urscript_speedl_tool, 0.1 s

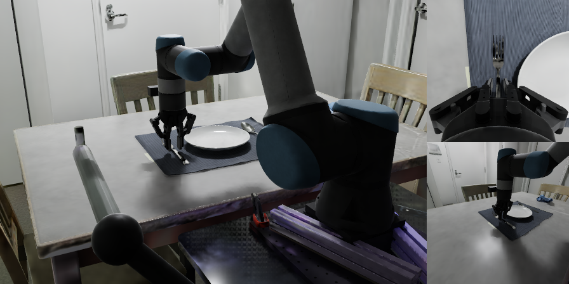R -114 474 1216, 0 100 0, 90 0 43, 26. Camera 504, 0 36 93, 100 0 0

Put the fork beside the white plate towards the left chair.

speedl(in_tool([0.000, 0.002, -0.219, 0.00, 0.00, 0.00]), a=5)
rq_move(179)
